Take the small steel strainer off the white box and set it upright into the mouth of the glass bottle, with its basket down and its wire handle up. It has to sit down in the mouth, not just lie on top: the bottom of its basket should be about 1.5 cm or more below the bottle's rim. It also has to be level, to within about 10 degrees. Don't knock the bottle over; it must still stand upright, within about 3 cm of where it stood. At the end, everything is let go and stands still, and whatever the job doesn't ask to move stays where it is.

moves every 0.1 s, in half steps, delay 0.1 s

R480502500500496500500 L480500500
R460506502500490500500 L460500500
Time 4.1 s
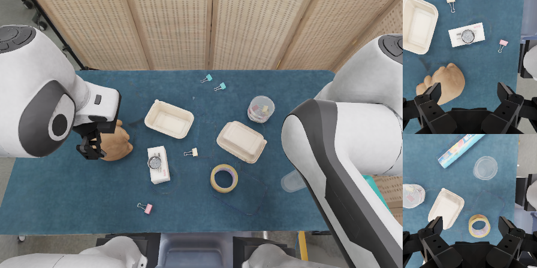C568 R561634296502600500495500400085e553550178 L435638300500600496498496400085e430549185

R429510502500486500500 L430500500
R403516501500482502500 L403500499
R375524502500484502500 L379500499
R361532503500486502500 L365500499
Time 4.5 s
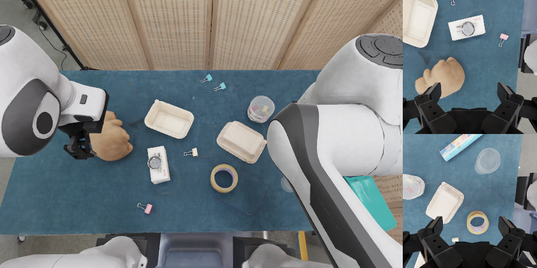C568 R553634297503600501502501400085e554550178 L426638300500600496499496400085e431549185

R351542504498486502495 L369502500
R347548505498486504495 L379502503
R348554505496486504494 L401506505
R348554507496486504500 L417508509
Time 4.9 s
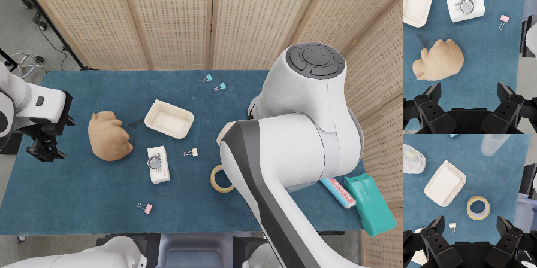C568 R534637297503600502510502401080e555549180 L409637299501600498499498400085e431549185

R348556507494486503500 L438510511
R346554509494488503500 L453510511
R346558511493488505500 L467510510
R344560511493488505500 L477508508
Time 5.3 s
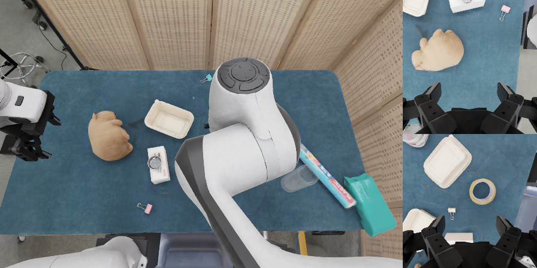C568 R511644297503600504520503402078e554546189 L400637299501600498499498400085e431548188

R346566509491488505500 L481508506
R346570507491488505500 L483508504
R348576507492486503495 L483508504
R350580510494486503495 L483508504
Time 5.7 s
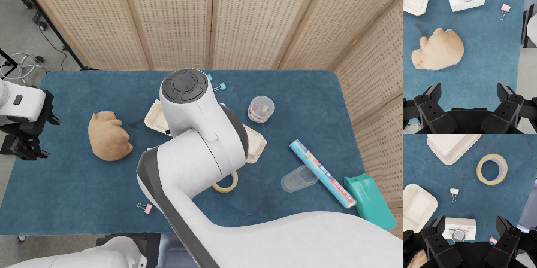C568 R490652297502600503527503404078e549543203 L399637300501600497499497400085e431548189

R358586511494486501494 L485508504
R364592511494486499500 L489506505
R382594511494486499500 L496504504
R394592510494484501500
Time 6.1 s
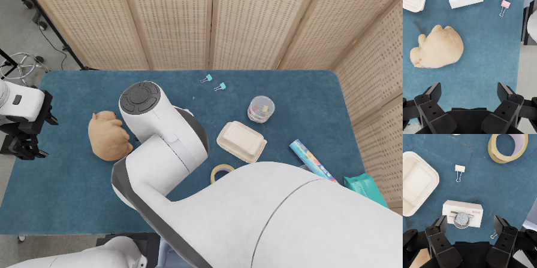C568 R471662298501600503535502406072e543543221 L397638300500600496498496400085e430547190

R419586509496484502500
R437576507496486502500
R455560505498486500500
R469546505498486500500
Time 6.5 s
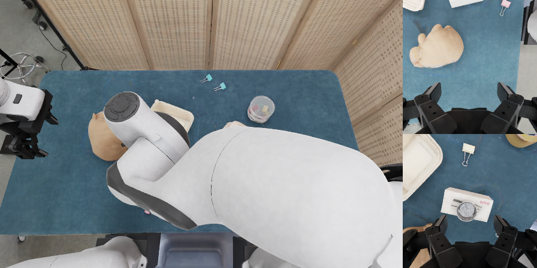C568 R460674299500600501543501410072e538547236 L397639300500600496498496400085e430547191

R479528504500490500500
R485518504500494500500
R488510503
R490508503
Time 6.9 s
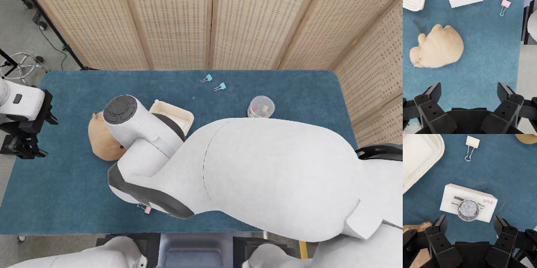C568 R458677299500600500546500411072e537549240 L397639300500600496498496400085e430547191

R490510503
R492510501
R492510501
R494510501
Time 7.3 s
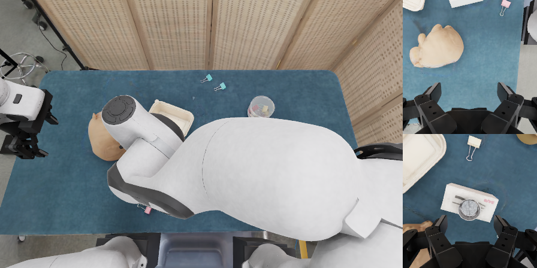C568 R458677299500600500547500412072e537549241 L397639300500600496498496400085e430547191

R496508502
R498504502
hold
hold
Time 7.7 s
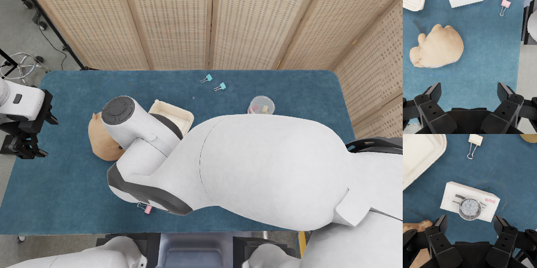C568 R457679299500600500548500412072e536549242 L397639300500600496498496400085e430547191

R502496500
hold
hold
hold
hold
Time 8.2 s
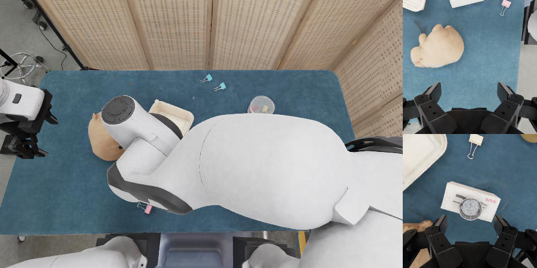C568 R457679299500600500547500412072e536550243 L397638300500600496498496400085e430547191

L502502496
L502502496
R502514498502496500500
R502526498
R500536498500494500500
R501536494
R499538494
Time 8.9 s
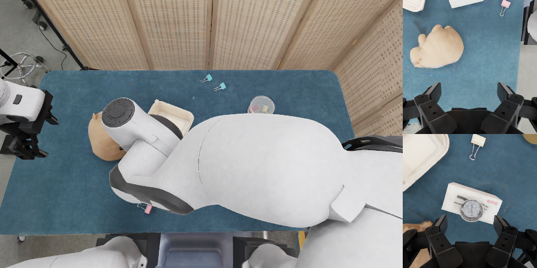C568 R457680300500600501549501413072e536550243 L397638300500600496498496400085e430547190

R498536496498496500500
R498534496
R498532496498496502500
R498530496
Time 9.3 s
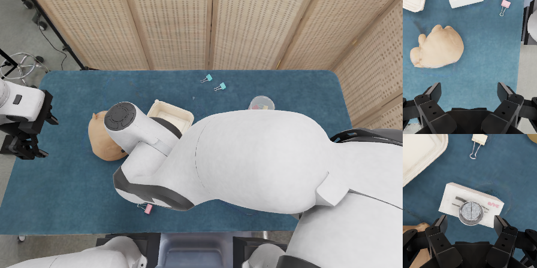C568 R457684299501600501551501414072e535551246 L397638300500600496498496400085e430547190

R498530496498496502500
R500526496
R500520496
R500516496
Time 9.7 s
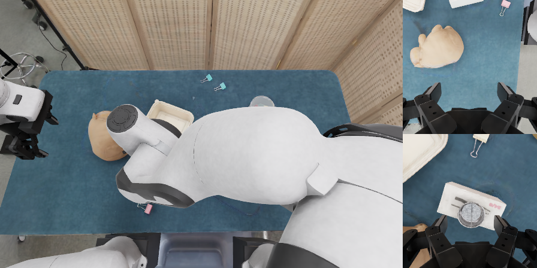C568 R457687299500600501552501414072e534552248 L397638300500600496498496400085e430547190

R500512498
R500510498
R500510498
R500508498
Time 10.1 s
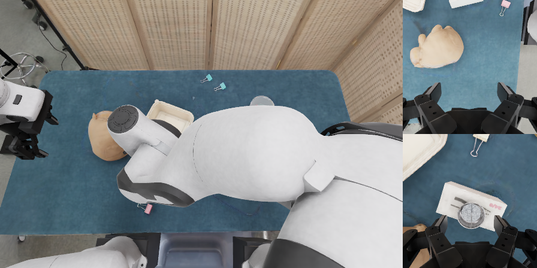C568 R457688299500600501552500415072e534553248 L397638300500600496498496400085e430547190

R500504498
hold
hold
hold
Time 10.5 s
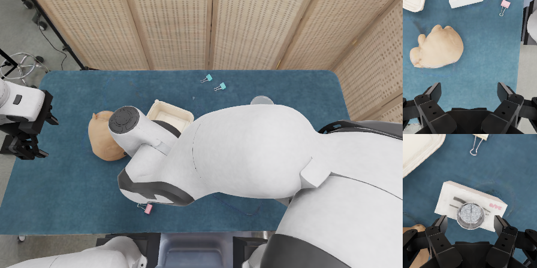C568 R457689299500600500552500415072e533553249 L397638300500600496498496400085e430547190

hold
R502498500500498500460
R502498500500498500460
R502498500500498500460
R502498500500498500460
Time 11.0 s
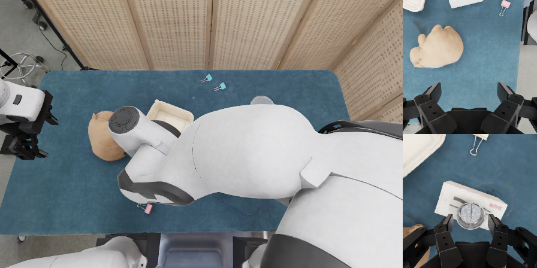C568 R457689299500600500552500415047e533553249 L397638300500600496498496400085e430547190

R502498500500498500460
R502498500500498500473
R502498500500500500488
hold
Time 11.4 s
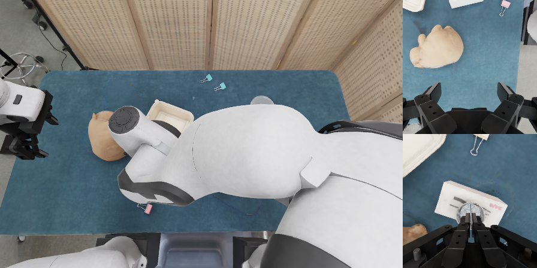C568 R457689299500600500553500415003e533553249 L397638300500600496498496400085e430547190

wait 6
R502492500
R502486500
R502462500
R502438500
R502418496
R503404492
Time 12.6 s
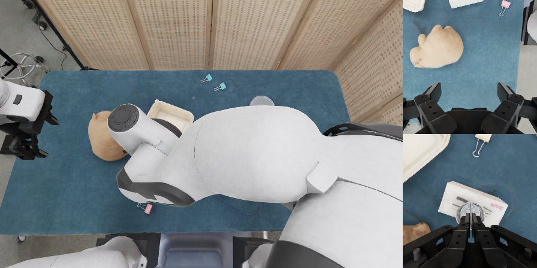C568 R457685300499600501553501415003e534552247 L397638300500600496498496400085e430547190

R503424490
R501450490
R499476488
R499492488494500499497
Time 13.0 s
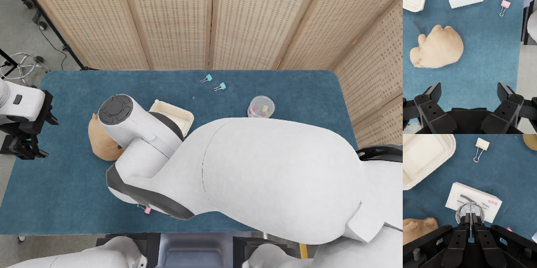C568 R457675301500600503553503415003e537548240 L397638300500600496498496400085e430547190

R500498486492502499497
R499498488492502499497
R497498490494500499497
R496496496
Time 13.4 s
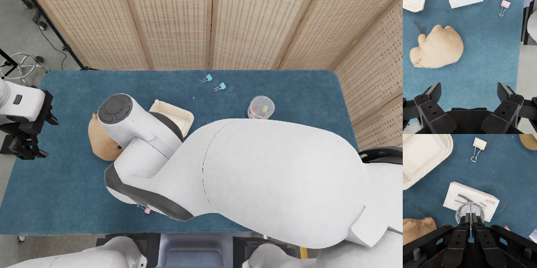C568 R457675299500600501553501415003e537548240 L397638300500600496498496400085e430547190

R494496499
R496496502
R496496504
R498498502
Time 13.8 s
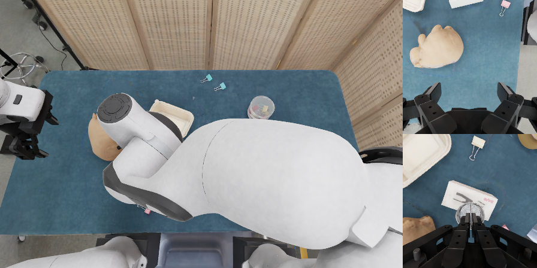C568 R457675299500600500553500415003e537548239 L397638300500600496498496400085e430547190

hold
hold
hold
R512486499
R525470497
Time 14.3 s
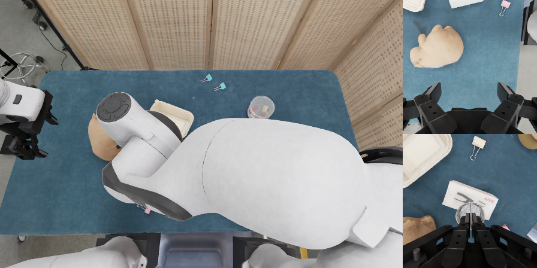C568 R457675299500600500553500415003e537548239 L397638300500600496498496400085e430547190

R551450494
R573434492
R608426486
R633426478508502497497
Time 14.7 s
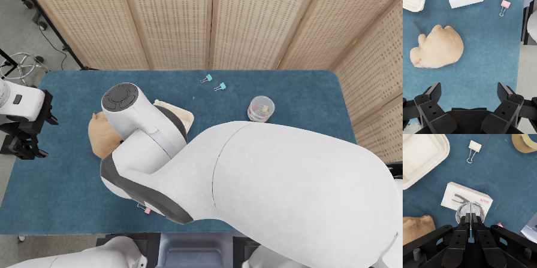C568 R461669299499600497553498415003e539546233 L397638300500600496498496400085e430547190

R654434475508502497497
R666440472508502497497
R670448472508502497497
R668454472508502499497
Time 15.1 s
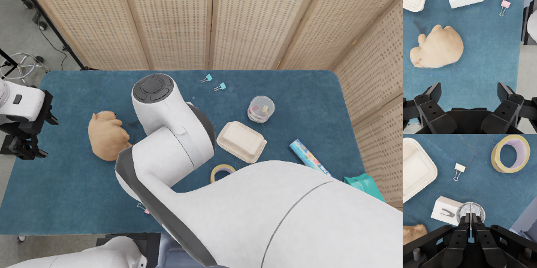C568 R477660297499600496554497416003e545543217 L397638300500600496498496400085e430547190

R664460472508502499497
R662466470508504501497
R660472469508504501497
R661474467506502501497
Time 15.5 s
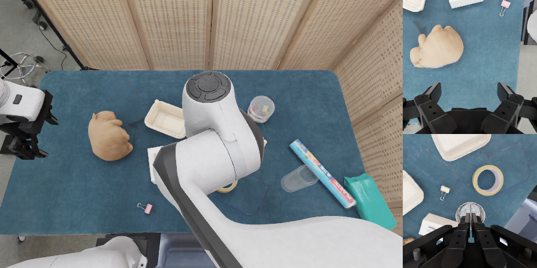C568 R503653294500600497553498415003e552544197 L397638300500600496498496400085e430547190

R661478467506502501497
R660480469506502499497
R664484472508502497497
R666488472509500495497
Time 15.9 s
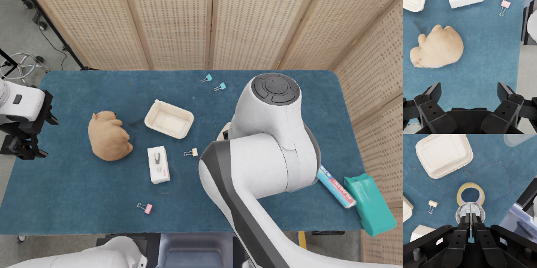C568 R525650290498600497553498415003e556548183 L397638300500600496498496400085e430547190

R666494472509500495497
R666496470507500495497
R662500470507500495497
R658502471505500494497
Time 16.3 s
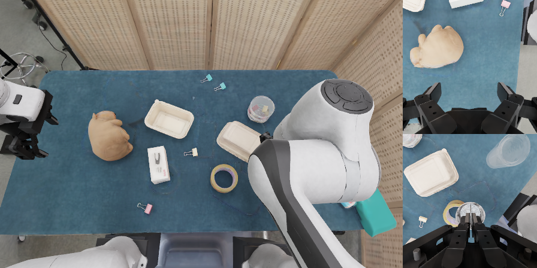C568 R548648287497600498552500415003e556553173 L397638300500600496498496400085e430547190

R644504474505500494497
R628506474505500494497
R605508477503498494497
R589510480503498492497
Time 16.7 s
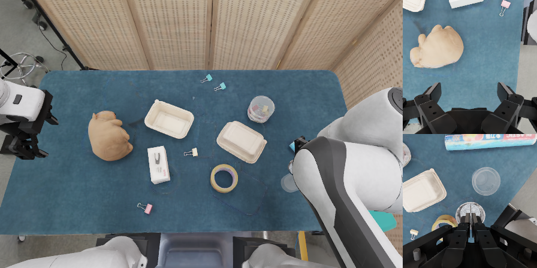C568 R569648284497600499552501415003e553555170 L397638300500600496498496400085e430547190

R566510485503498492497
R549508489503498492497
R533508494503498492497
R525506497503500492497
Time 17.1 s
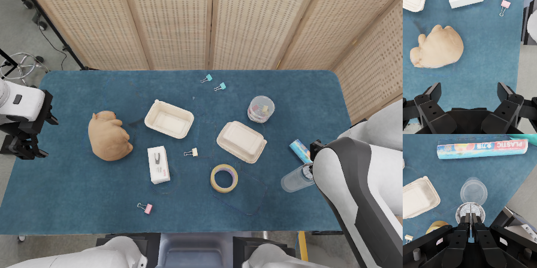C568 R577648282497600499552501415003e552555170 L397638300500600496498496400085e430547190

R521506496503500492497
R518506498503500492497
R518506498503500492497
R518506498503500492497
R514506498503500494497
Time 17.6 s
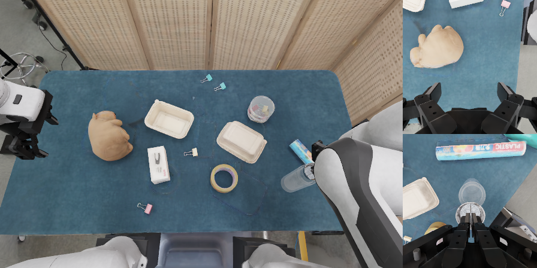C568 R578648282498600499552501415003e552555170 L397638300500600496498496400085e430547190

R508506499
R502506500
R498502500
R496500500
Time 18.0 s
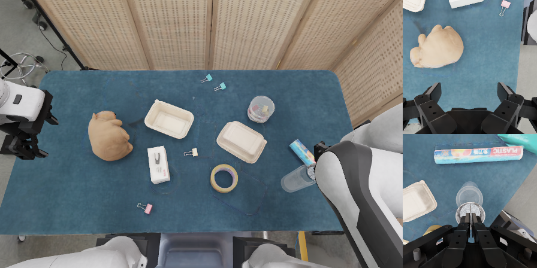C568 R580649282500600500553500415003e552555169 L397638300500600496498496400085e430547190

R496498500
R496498502
R496498502
hold
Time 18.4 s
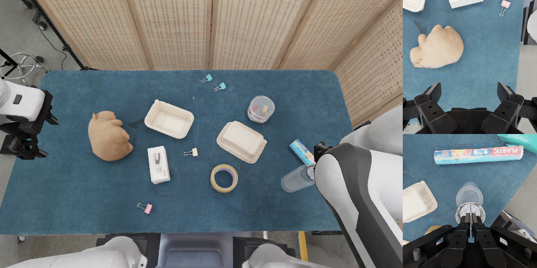C568 R580649282500600501552500415003e552556169 L397638300500600496498496400085e430547190

hold
hold
hold
hold
hold
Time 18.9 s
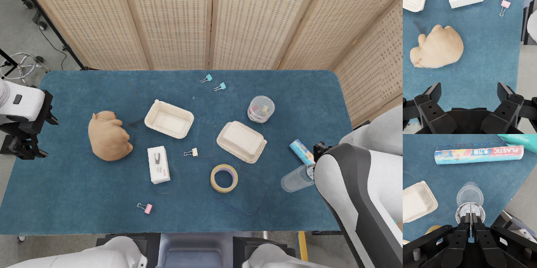C568 R580649282500600501552501415003e552556168 L397638300500600496498496400085e430547190

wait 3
R510510505
R515520510
R519536512
R521546512
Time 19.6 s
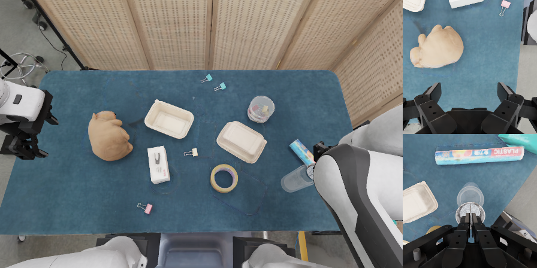C568 R580649282500600501553501415003e553556168 L397638300500600496498496400085e430547190

R519546510
R517544508
R515538508
R513532507
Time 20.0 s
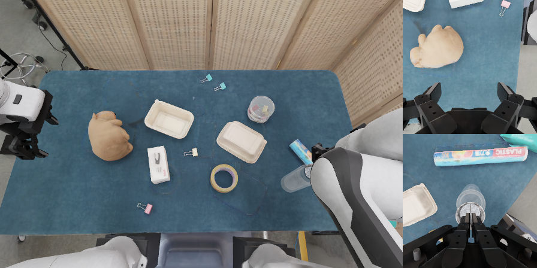C568 R581655283500600502552501415003e554554171 L397638300500600496498496400085e430547190

R513530506
R513530506
R513530506
R514532504
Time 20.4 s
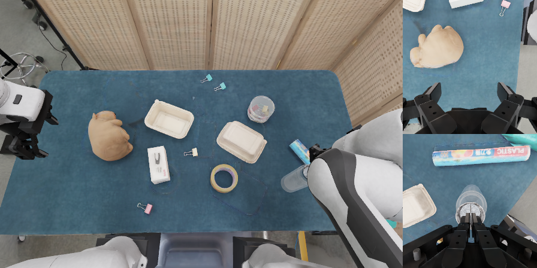C568 R581658283500600502552501415003e554553173 L397638300500600496498496400085e430547190

R514528504
R514522504
R514516504
R514512504
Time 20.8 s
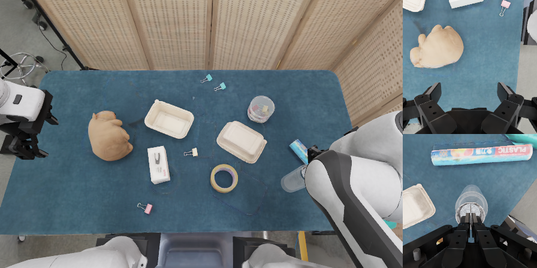C568 R581660283500600502552501415003e555552175 L397638300500600496498496400085e430547190

R514512504
R514510504
R512508503
R510502503
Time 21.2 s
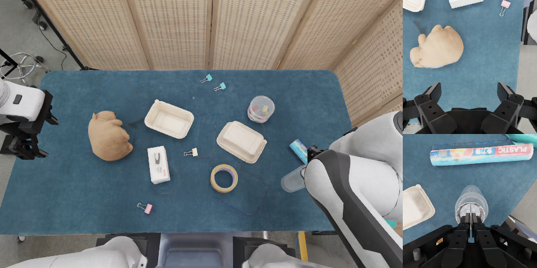C568 R582661284500600501552501415003e555551176 L397638300500600496498496400085e430547190

R508498503
R506494503
R502494502
R500494500
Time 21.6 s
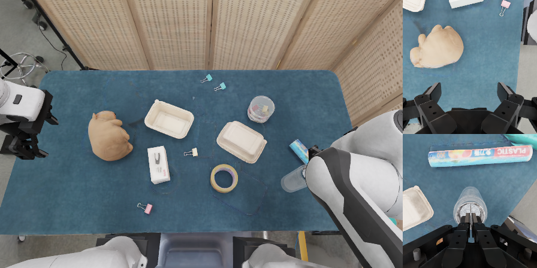C568 R583662284500600500552500415003e555550179 L397638300500600496498496400085e430547190

R496496498
R496498498
R496498496
R496498496
R496498496
R496498496
R496498496
R496498498
R496498498
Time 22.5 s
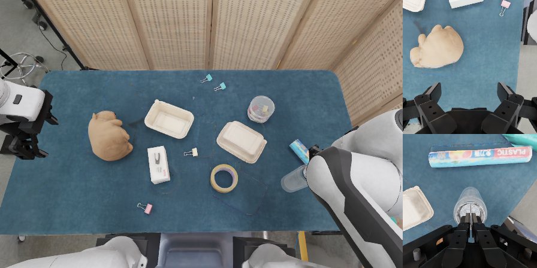C568 R583662284500600500553500415003e555550179 L397638300500600496498496400085e430547190

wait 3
R498504500
R498510500
R498514500
R498520500
R498526500
R500524502
R502526504
R501526506
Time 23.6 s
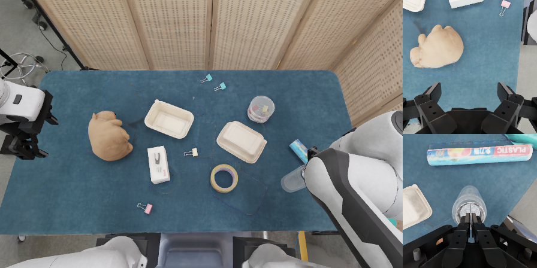C568 R583663283500600499553499415003e555550179 L397638300500600496498496400085e430547190

R503524506
R503522506
R505520507
R505518507
